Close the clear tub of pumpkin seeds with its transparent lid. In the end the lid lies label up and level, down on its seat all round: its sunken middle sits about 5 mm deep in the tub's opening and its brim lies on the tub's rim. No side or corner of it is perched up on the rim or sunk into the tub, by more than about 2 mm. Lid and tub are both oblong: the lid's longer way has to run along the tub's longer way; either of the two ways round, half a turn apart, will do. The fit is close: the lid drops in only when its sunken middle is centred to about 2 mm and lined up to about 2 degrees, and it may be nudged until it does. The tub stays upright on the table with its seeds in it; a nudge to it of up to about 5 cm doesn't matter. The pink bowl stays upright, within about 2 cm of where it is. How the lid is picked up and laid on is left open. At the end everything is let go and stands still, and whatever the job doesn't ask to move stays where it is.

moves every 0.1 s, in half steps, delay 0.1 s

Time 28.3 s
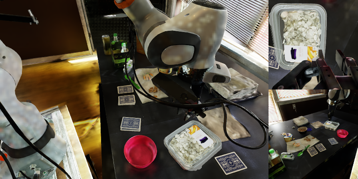C540 R544606336503600500446502584029e447472321

R496504486494500500500
R496504486494500500500
R497504488
R497504493
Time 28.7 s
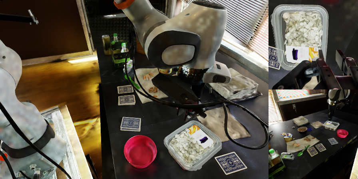C540 R544606335503600498446503584029e447472321

R497502497
hold
hold
hold
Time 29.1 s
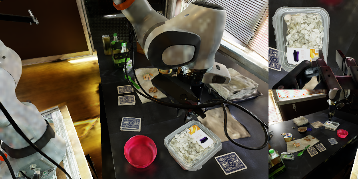C540 R544606334502600497446504584029e447472321

hold
hold
hold
hold
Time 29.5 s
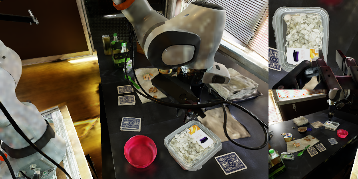C540 R544606335502600497446504584029e447472321

hold
hold
hold
hold
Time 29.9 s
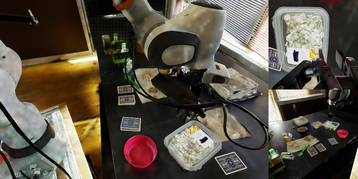C540 R544606335502600497446504584029e447472321

hold
hold
hold
hold
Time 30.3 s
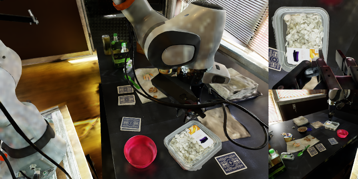C540 R544606335502600497446504584029e447472321

done
